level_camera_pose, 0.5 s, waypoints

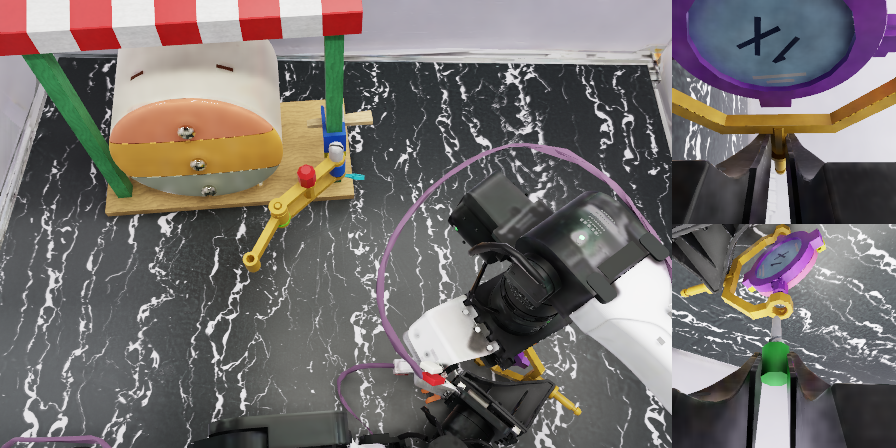R 207 644 201, -2 100 0, -49 -1 87, 19. L 261 778 152, 66 0 75, 0 -100 -1, 11. Camera 853, 0 90 44, 100 0 0
R552661300498600500451499587019 L565695288566500575500400499011

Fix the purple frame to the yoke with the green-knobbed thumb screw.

R551663301497600500454499589000 L565695288566500575500400499000
